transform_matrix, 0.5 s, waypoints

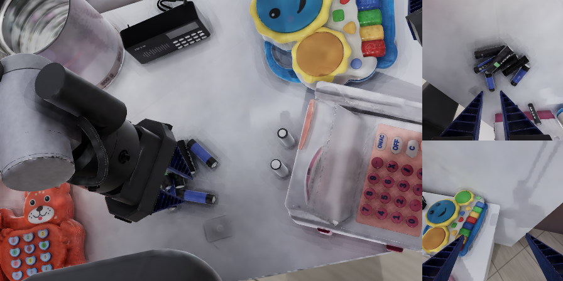R 436 -326 152, 78 20 -59, 25 -97 0, 103. L 293 55 50, -8 -14 -99, 87 -50 0, 30. Camera 93 -200 835, 30 24 -92, -16 -94 -30
right matrix: 0.570 0.248 0.783 0.436 0.144 -0.969 0.202 -0.326 0.809 -0.002 -0.588 0.152; gripper: 0.103
left matrix: 0.489 0.869 -0.080 0.293 0.857 -0.495 -0.141 0.055 -0.162 0.000 -0.987 0.050; gripper: 0.030

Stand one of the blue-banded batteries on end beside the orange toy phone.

left matrix: 0.354 0.923 -0.149 0.294 0.850 -0.384 -0.360 0.068 -0.390 0.001 -0.921 0.012
